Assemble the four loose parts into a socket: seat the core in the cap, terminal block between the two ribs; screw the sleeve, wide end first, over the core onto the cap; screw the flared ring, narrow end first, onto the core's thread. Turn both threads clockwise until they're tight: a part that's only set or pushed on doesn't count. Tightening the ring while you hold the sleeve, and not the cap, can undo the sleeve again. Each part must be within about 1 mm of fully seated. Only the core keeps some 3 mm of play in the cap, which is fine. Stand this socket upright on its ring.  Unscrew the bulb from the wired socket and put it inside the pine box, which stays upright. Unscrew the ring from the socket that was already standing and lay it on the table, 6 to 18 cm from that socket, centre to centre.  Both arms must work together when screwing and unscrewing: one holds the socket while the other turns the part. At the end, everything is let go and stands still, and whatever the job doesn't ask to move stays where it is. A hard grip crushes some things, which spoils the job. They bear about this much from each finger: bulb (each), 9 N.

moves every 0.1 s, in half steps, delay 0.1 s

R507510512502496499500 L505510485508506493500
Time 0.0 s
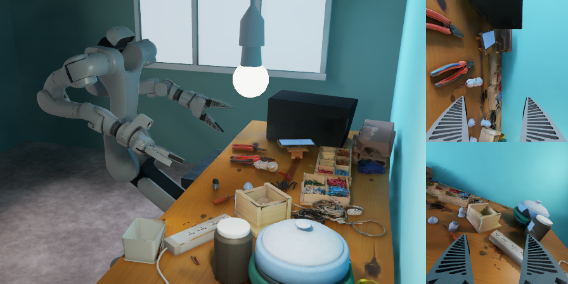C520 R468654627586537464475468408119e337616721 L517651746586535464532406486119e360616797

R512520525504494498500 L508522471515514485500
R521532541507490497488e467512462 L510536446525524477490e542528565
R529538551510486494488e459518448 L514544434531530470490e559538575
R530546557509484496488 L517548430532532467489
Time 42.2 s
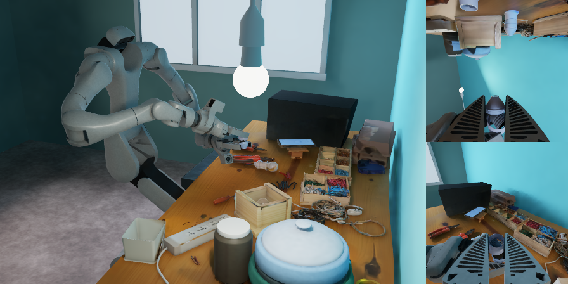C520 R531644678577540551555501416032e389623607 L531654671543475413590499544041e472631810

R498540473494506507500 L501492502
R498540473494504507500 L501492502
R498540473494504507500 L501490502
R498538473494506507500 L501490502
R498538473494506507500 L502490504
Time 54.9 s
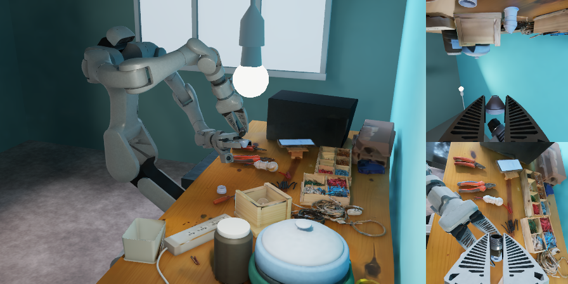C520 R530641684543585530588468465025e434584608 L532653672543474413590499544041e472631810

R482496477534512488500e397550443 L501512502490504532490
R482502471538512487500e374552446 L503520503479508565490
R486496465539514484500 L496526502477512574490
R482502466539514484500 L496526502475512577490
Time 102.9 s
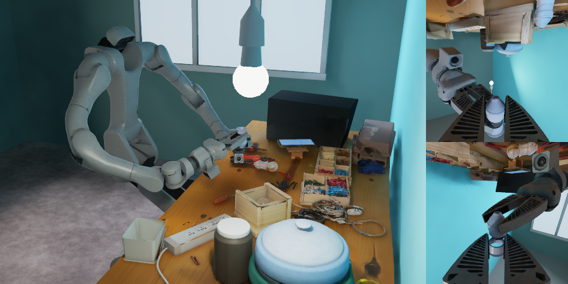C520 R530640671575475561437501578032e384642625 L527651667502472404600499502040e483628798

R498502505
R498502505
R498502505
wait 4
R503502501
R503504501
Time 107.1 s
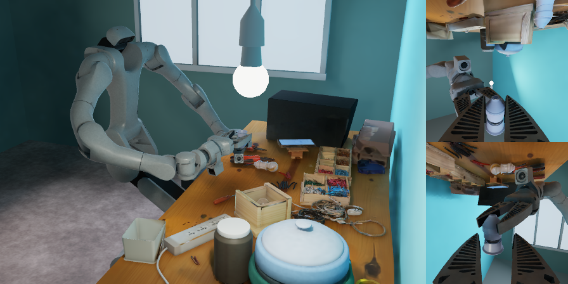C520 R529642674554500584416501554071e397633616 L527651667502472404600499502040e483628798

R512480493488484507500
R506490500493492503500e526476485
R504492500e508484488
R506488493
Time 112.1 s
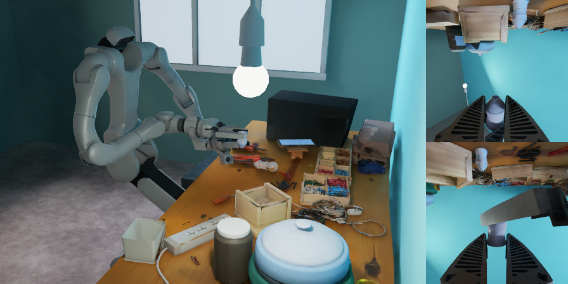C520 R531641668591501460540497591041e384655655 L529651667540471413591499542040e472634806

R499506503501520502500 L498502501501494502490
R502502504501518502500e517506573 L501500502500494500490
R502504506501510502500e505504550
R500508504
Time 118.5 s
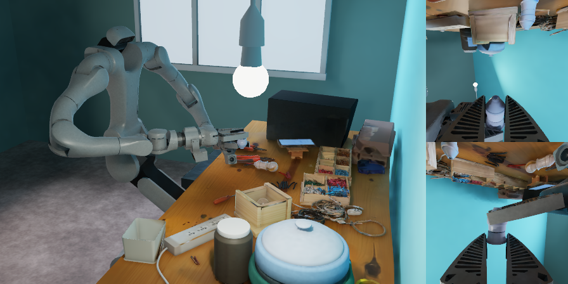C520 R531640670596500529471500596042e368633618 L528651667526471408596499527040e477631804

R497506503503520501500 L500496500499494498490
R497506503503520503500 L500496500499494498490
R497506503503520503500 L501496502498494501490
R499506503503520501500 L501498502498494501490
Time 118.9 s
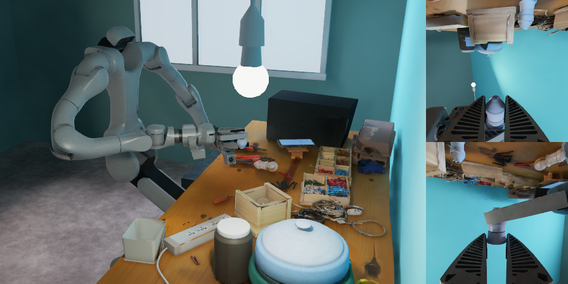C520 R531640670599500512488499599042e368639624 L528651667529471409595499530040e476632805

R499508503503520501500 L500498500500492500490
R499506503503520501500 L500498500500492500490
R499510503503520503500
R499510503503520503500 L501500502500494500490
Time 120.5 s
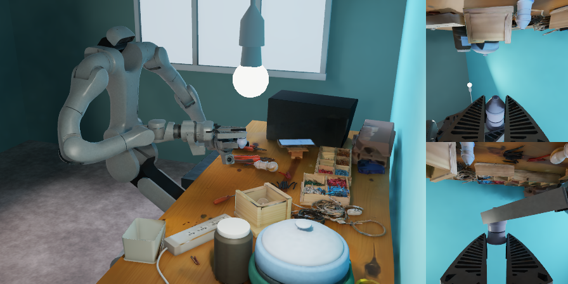C520 R531639669600499494506499600042e369646635 L528651667533471410594500535040e475632805

R499508503501480502500
R496508502498476501500
R496508502498476501500
R496508502500478500500
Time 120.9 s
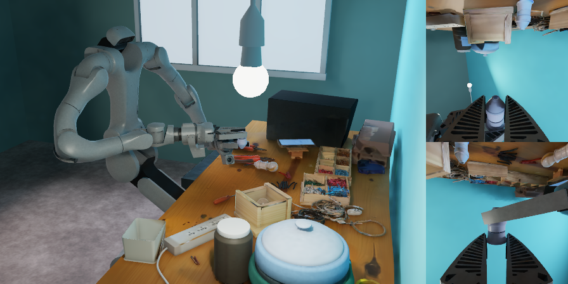C520 R531640670599499510490499599042e367641627 L529651667533471410594499535040e475632805

R496508500500480500500
R497506499501488502500
R498504496
hold
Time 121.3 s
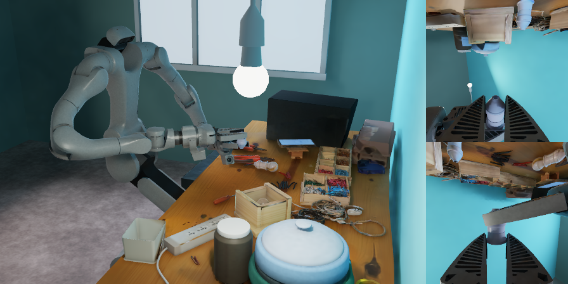C520 R531640670598499519481499598042e367637623 L528651667533471410594499535040e475632805

hold
hold
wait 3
R500500500500500500514
R500498500500500500509
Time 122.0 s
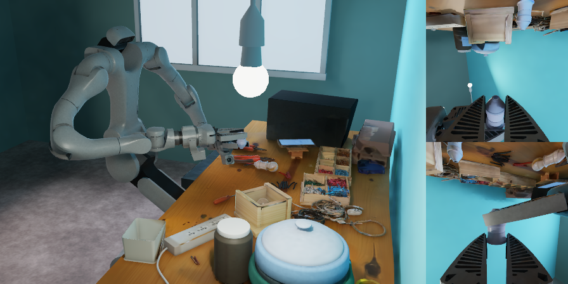C520 R531640670598499519481499598044e367637622 L528651667533471410594499535040e475632805

R500494500500500500522 L500502500
R499490503500500500517 L500504500
R497490499500498500509 L500506500
R497492497 L502506499
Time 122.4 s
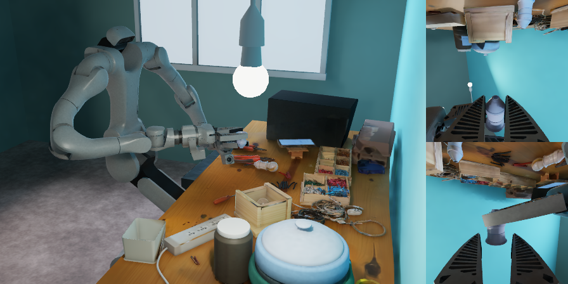C520 R531640670598500520480500598067e366633620 L528651667533471410594499535040e474632805

R463488483502476506500 L500508500499500507490
R431484470503456514500 L498508501497502514490
R433504463526468526500 L492514501493508546490
R447520470551486540500e470400463 L490524502489514578490
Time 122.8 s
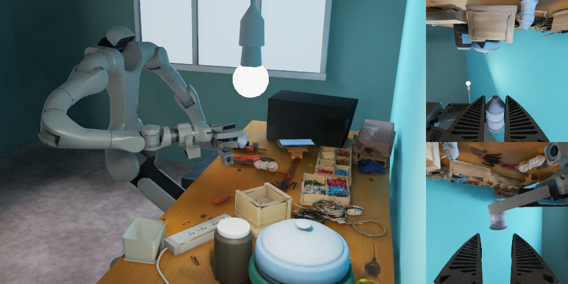C520 R523636666593503537463491593067e363620611 L529651667535471411594510534040e474632806

R460520477571500547500e475424482 L478528500488518587490
R461542488584508558500 L476528499488520587490
R468536496590512560500 L476528499486518588490
R468546502598512566500e467530524 L478526500486516586490
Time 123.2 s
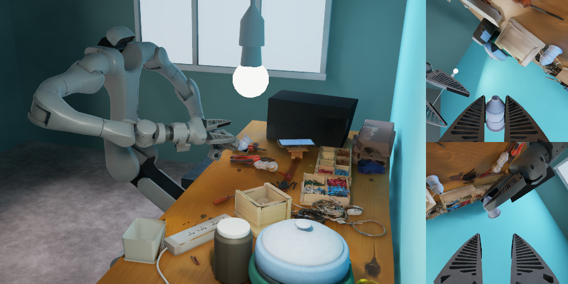C520 R518635659591511540475439575067e359606606 L528655668540485409571567520040e475625814

R474544504601514567500e472562533 L474528500486516586490
R492510497597518557500 L475530502484514587490
R507494491590520552500 L474532500484510587490e492486518
R511498489588520552500e514560523 L477534501484506587490e488494513
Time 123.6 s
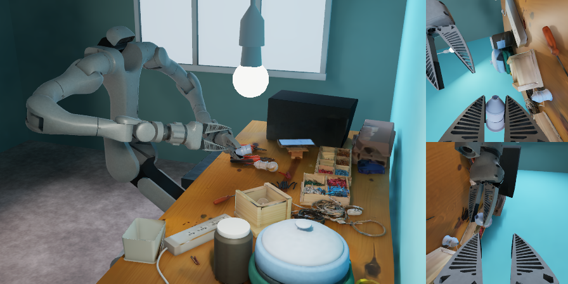C520 R514643659587525542524403507067e356613610 L527660668537499407509600503040e475619819

R511502491589522554500e517572530 L468548502483502589490
R520484490588524550500 L472550501484498587490
R520496485584524552500 L475550502484496587490
R518502486583526555500e537544515 L477552503484492589490
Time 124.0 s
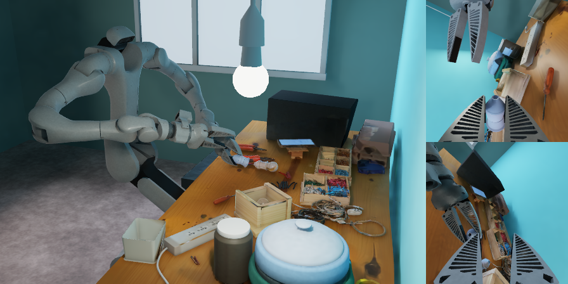C520 R516644659582531548556438445067e360623614 L523670669536512407446584490040e473619821

R518504486582530557500e544548517 L477552503484490589490
R518500491582530557500 L477550501484490587490
R515502489580530558496 L478548500485492584490
R518504486579532561500 L481550501485492584490
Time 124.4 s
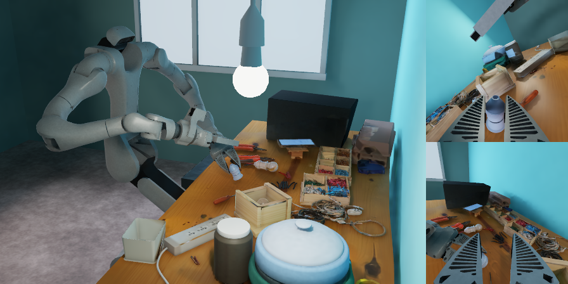C520 R518645658579535551555499416066e369630616 L520680670532522408411540479040e471621821

R517504489577534561495 L487548501488492561490e482524494
R515502489575534562500e604542531 L493552503494494539490e482528492
R514502492578534563500e578514511 L488548503498498522490
R513502495584534567500e545486484 L494534502500500506490
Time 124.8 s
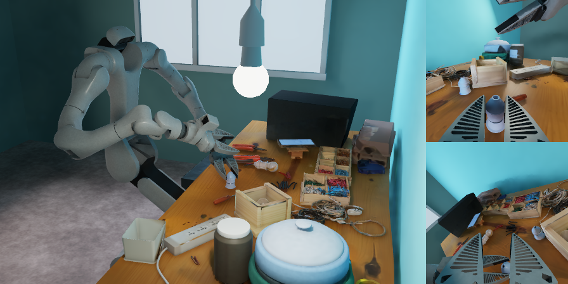C520 R521647656575540553522560423061e384637619 L518689670527527408404502473040e469624820

R510508492579532565495e522476476 L498520501
R509510481572532564495e513474473 L497510499
R506512478553524550500e507480480 L497504499
R505512481533516534500
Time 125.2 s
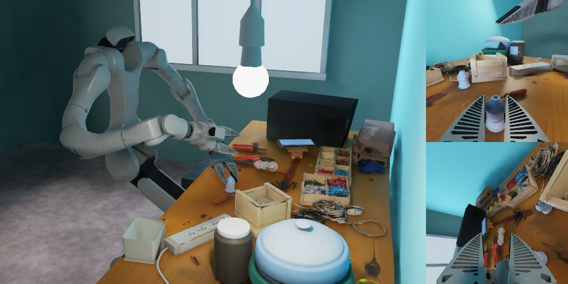C520 R523647657570540559481590461056e389635617 L518693670526528408404500473040e469626818

R505506485510508513500
R500500496
hold
hold
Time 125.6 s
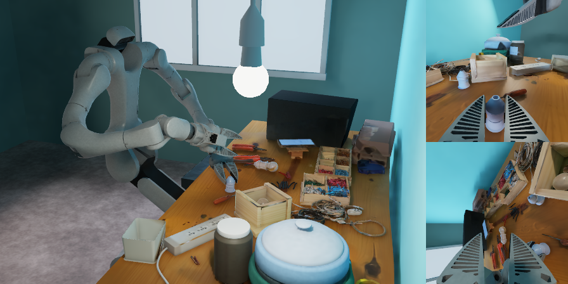C520 R524648655570542558475590465056e389634616 L518693670526528408404500473040e469626818

hold
hold
hold
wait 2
L500500500500500500519
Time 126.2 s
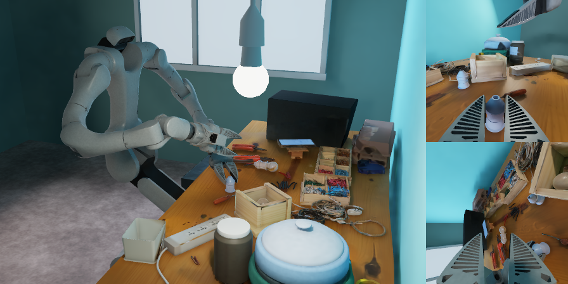C520 R523648655570542558475590465056e389634616 L518693670526528408404500473040e469626818

L500500500500500500519
L500500500500500500514
hold
hold
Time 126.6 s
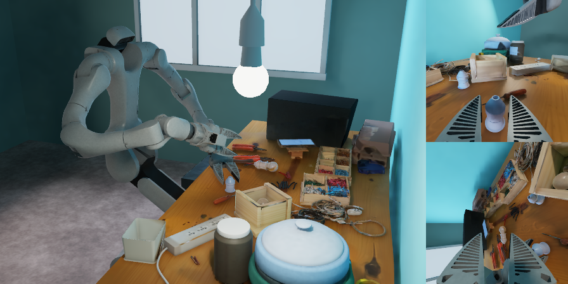C520 R523648655570542558475590465056e389634616 L518693670526528408404500473057e469626819

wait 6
L500480500
L500460500
L513450499
L522448495503500503500
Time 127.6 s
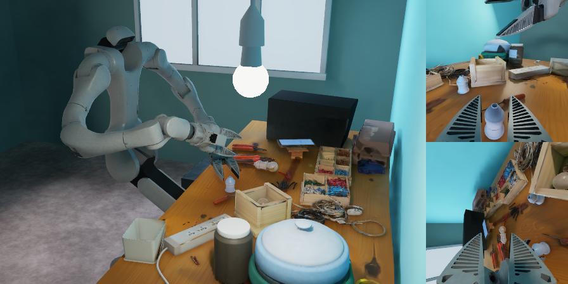C520 R523648655570542558475590465056e389634616 L518687669526527407404500473057e470624819

L559472480510502503500
L586500467513506501500
L604510457514506503500
L608510453514504503500
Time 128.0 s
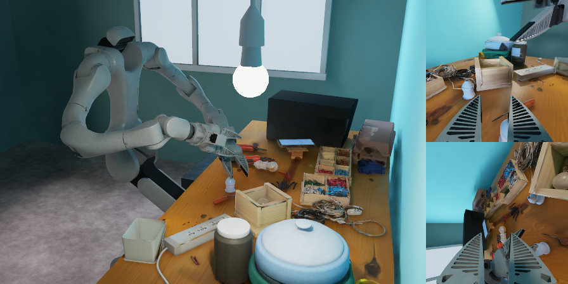C520 R523648655570542558475590465056e389634616 L531686664521536409403499477057e478621813

L610506453514504503500
L610506453515506500500
L594500459511506500500e549490419
L575494467507504501500e537490433
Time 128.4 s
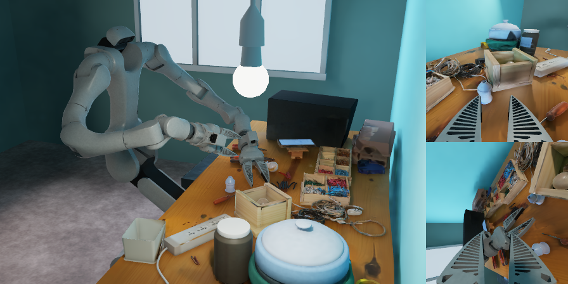C520 R523648655570542558475590465056e389634616 L551690656516545412402500482057e488621799

L537498480
L514494492
hold
hold
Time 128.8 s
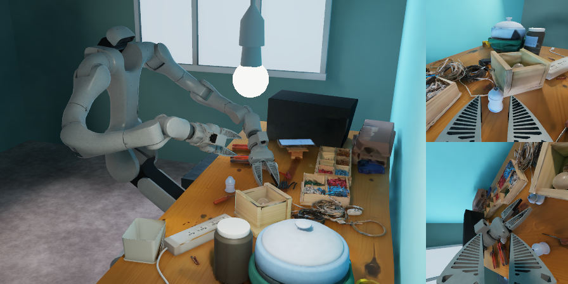C520 R523648655570542558475590465056e389634616 L555689654515547413402499482057e492620792

hold
L504512488502498499500
L506522474
L507522465
L510514461499500498500
L510510466
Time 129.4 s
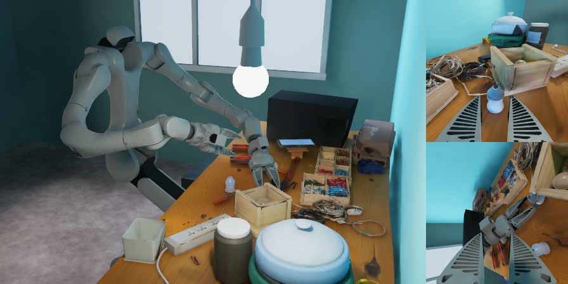C520 R523648655570542558475590465056e389634616 L556695648516548414402500482057e493621786

L508504471
L504500479
L503498486
L501496493
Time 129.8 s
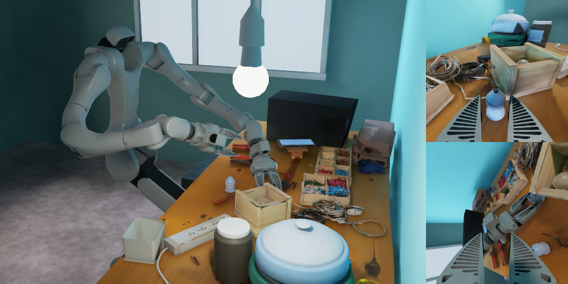C520 R523648655570542558475590465056e389634616 L557697645516548414402500482057e493622781

L503496497
L501496497
L501496497
L501494497
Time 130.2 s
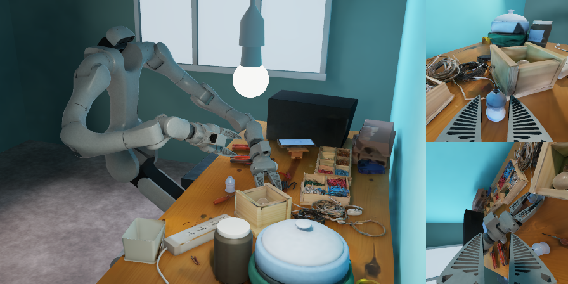C520 R523648655570542558475590465056e389634616 L557697644516548414402500482057e494622781

L501494497
L501496497
L501496497
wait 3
L500500500500500500476
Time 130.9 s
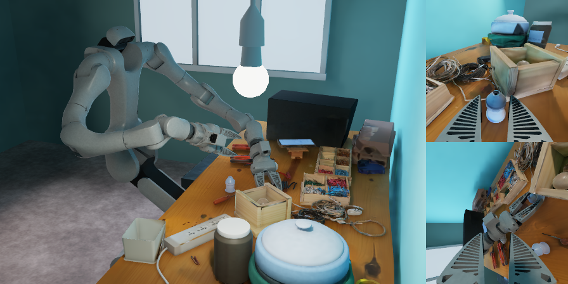C520 R523648655570542558475590465056e389634616 L557696644516548414402500482057e494622780

L500500500500500500476
L500500500500500500491
L500500500500500500492
L500500500500500500492
L500500500500500500492
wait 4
R503502503 L498478505
R507504506 L497456508
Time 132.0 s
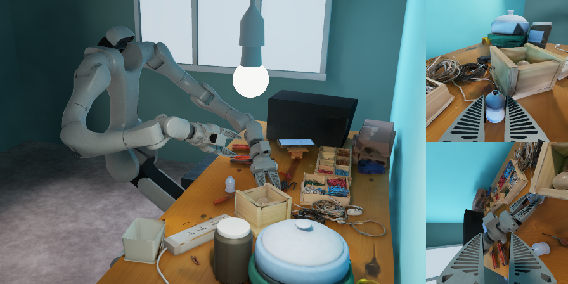C520 R523648655570542558475590465056e389634616 L557695644516548413402500482041e494621781

R513508512 L496446521496496517490
R520508511 L491444530492492529490
R522506511 L487458538487488547490
R522506511 L483472542482486561490
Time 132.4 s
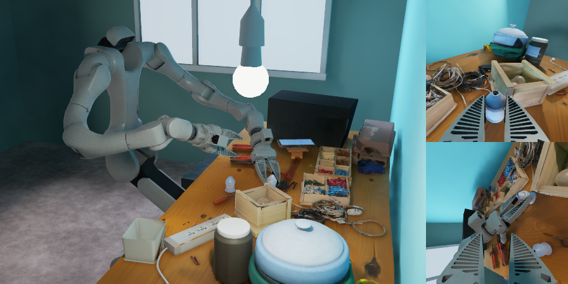C520 R525649657569542559475590465056e391635617 L556682647513544411403485479041e494619787

R522506512 L484486545479484569490
R522508511 L483490544478484572490
R522508511 L481492544477484576490
R522506512 L480488541475484577490
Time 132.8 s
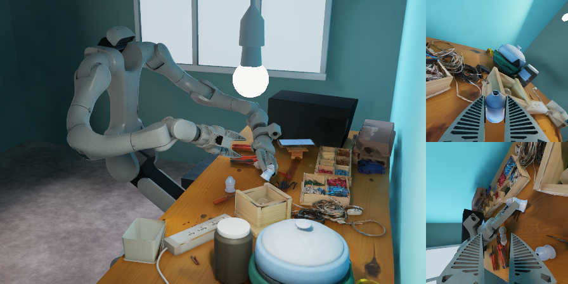C520 R529652660569542559474590465056e394637619 L554673655504530405430432476041e491621792

R522504512 L479488539475484577490
R522504512 L479490539475484577490
R522506512 L477490540475484575490
R522506512499500498500 L475492540475484577490
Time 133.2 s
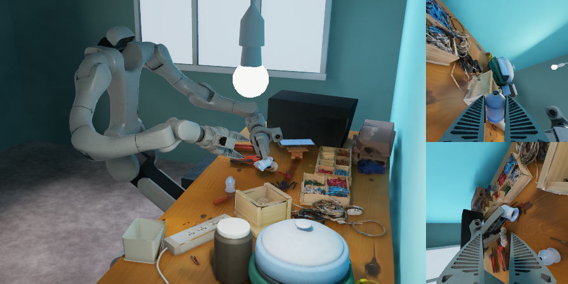C520 R532653663569542558474590465056e396638621 L552668662505514401472405485041e488625794

R522506512 L473494539475486577490
R521504513 L472492537475486575490
R519502509 L474498530480488562490
R516502507 L472502522484492550490
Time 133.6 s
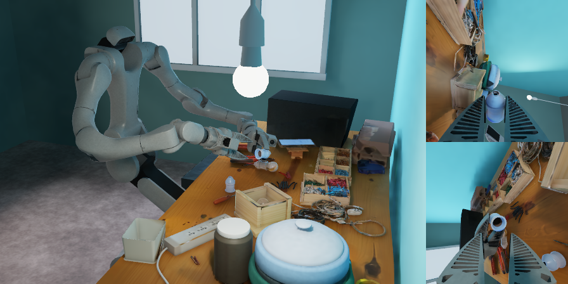C520 R535655666569542559475590465056e399639623 L550662670513500401525403504041e479633797

R512500504 L485504515489494531490
R510500503 L492506512494496518490
R507500501 L499500507497496510490
R506500500 L500502504
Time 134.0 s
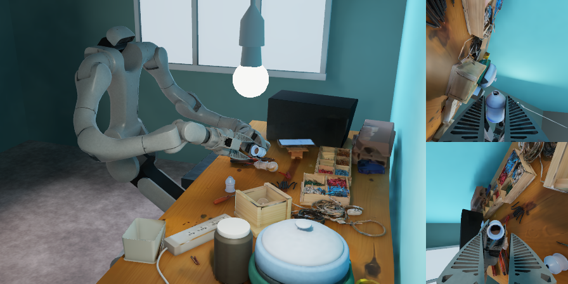C520 R536656667569542559475590465056e400639623 L547662672517496402544411511041e471638799

R506498500
R504498500
R504500500 L503498503
L503498503
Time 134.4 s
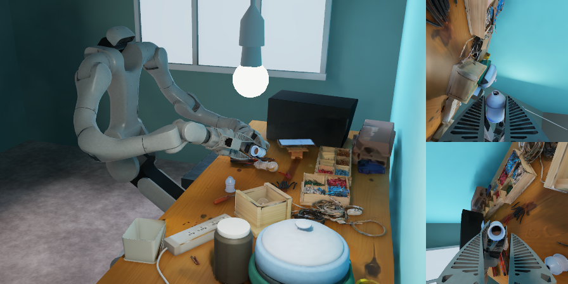C520 R536656667569542558475590465056e400639624 L547662672518496402544411511041e470639799

hold
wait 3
R509504507
R521508513
R524508516502498499500
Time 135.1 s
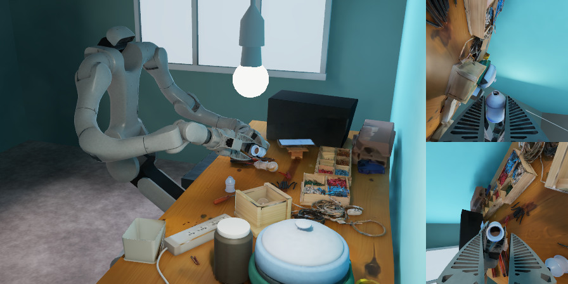C520 R538657668569542558475590465056e402640624 L547662672518496402544411512041e470639799

R526506515
R519504514
R514502514
R510502509
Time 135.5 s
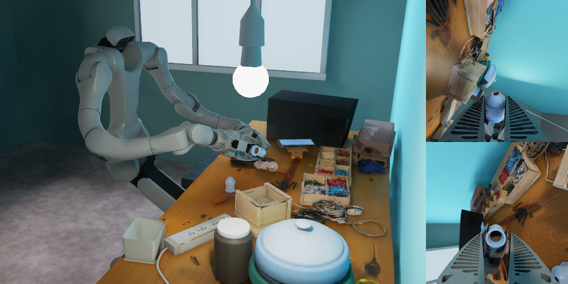C520 R542659671569542559475590465056e406640626 L547662672518496402544411512041e470639799

R506500504
hold
hold
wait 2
R500502500500500500480
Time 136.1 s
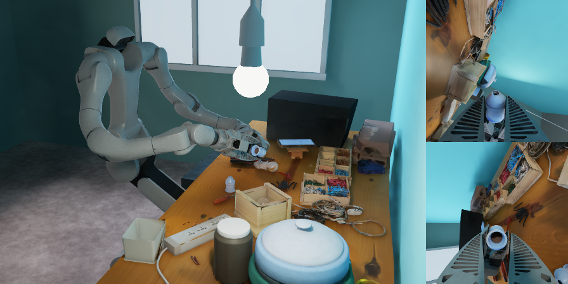C520 R543659671569542559475590465056e407640627 L547662673518496402544411512041e470639799

R500502500500500500480
R500500500500500500493
hold
hold
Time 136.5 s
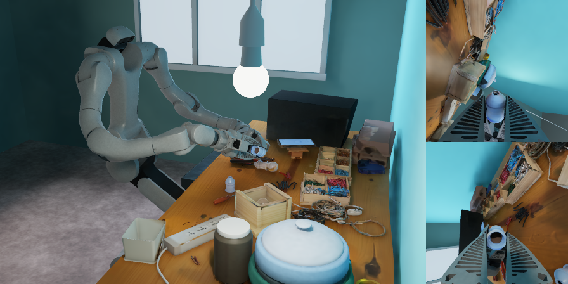C520 R543659671569542559475590465040e407640627 L547662673518496402544411512041e470639799

hold
R500500500500500500506
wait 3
R500500500487492490500
R500500500476484479500
R498498501460474467500
R498500501449468456500
R496498500444466454500
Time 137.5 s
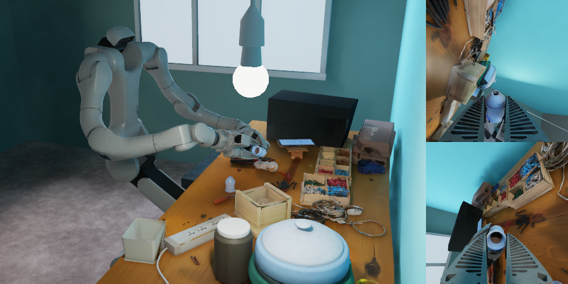C520 R544659671569541560505580440040e408638624 L548662673518496402544411512041e470639799

R496498500444466454500 L496500500
R497498499444466454500 L496498500
R497496499446466453500 L497498499
R497494497445466451500 L497498497
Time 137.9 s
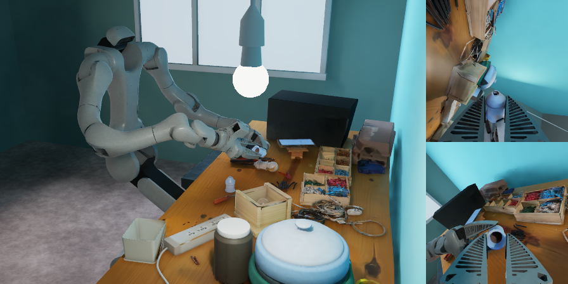C520 R543659672568542560540547421040e406635620 L548662673518496402544411512041e470639799

R496494495443466452500 L497496497
R496492495456474462500e481492486 L497496499
R498492494469480472500e487498495
R496498495485490485500
